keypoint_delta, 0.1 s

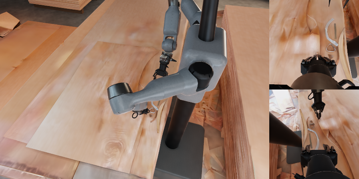R 177 993 934, -17 92 -35, -90 0 44, 64. L 50 1091 747, 9 90 42, 98 0 -21, 9. Camera 1106, 0 75 67, 100 0 0

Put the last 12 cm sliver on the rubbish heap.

R500500500504500498496500502 L501501501491499501508499498
